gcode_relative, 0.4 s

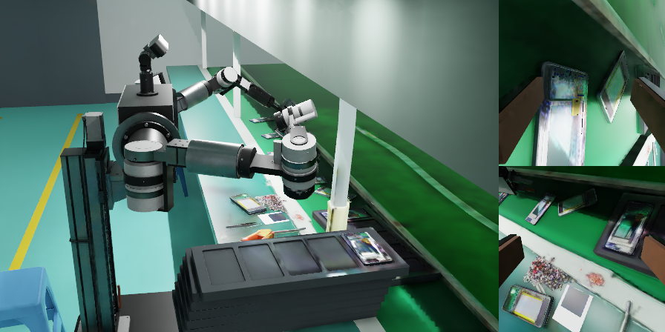R 526 -66 282, 47 65 -60, 55 -74 -38, 74. L 708 493 48, 44 -73 -52, 2 -57 82, 55. Camera 84 -1769 878, 13 93 -34, 99 -14 0

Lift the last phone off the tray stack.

T2 G91 G1 X-0.7 Y6.3 Z33.3 A0.0 B0.0 C0.0 S55.4
